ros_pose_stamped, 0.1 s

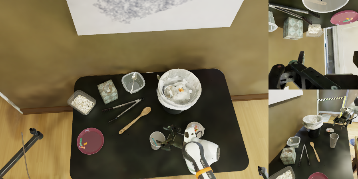R 362 -51 289, 43 75 -50, -87 50 1, 88. Camera -23 97 1602, 46 0 -89, 0 -100 0
pose: {position: {x: 0.3619, y: -0.0508, z: 0.2887}, orientation: {x: -0.431, y: 0.751, z: 0.255, w: 0.431}}
gripper: {position: 0.0878}

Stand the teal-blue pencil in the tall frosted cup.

finished: true
